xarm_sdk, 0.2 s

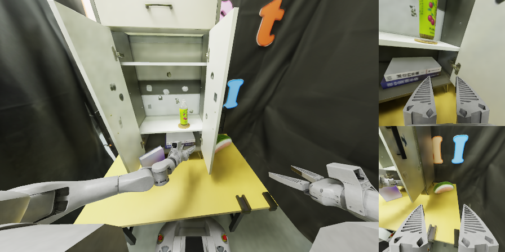R 194 -400 343, 84 22 -49, 25 -97 1, 119. L 475 27 246, 87 -37 -32, -32 -93 18, 78. Base. Camera -114 24 765, 86 0 -51, 0 -100 0
right.set_servo_cartesian([194.1, -400.1, 342.7, 179.3, -60.6, 15.3])
right.set_gripper_position(842)
left.set_servo_cartesian([475.3, 26.7, 245.6, 150.5, -68.2, 8.4])
left.set_gripper_position(549)
base.move(0.0, 0.0, 0.0)

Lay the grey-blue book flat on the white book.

right.set_servo_cartesian([194.1, -400.0, 342.7, 179.2, -60.6, 15.4])
left.set_servo_cartesian([475.2, 26.9, 245.4, 150.7, -68.2, 8.3])
left.set_gripper_position(559)
base.move(-1.1, -1.2, 1.1)
